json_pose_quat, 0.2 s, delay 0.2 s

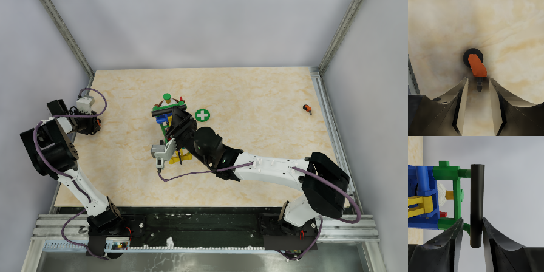R 289 74 305, 69 72 -2, 1 2 100, 25. L 423 480 19, 67 -17 -72, -26 -97 -1, 30. Camera -158 -46 946, 49 4 -87, 1 -100 -4
{"right": {"position": [0.289, 0.074, 0.305], "rotation": [0.260, 0.265, 0.664, 0.649], "gripper": 0.025}, "left": {"position": [0.423, 0.480, 0.019], "rotation": [0.043, 0.919, -0.121, 0.372], "gripper": 0.030}}

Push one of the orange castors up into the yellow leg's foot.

{"right": {"gripper": 0.023}, "left": {"position": [0.422, 0.479, 0.020], "rotation": [0.045, 0.919, -0.125, 0.372], "gripper": 0.000}}
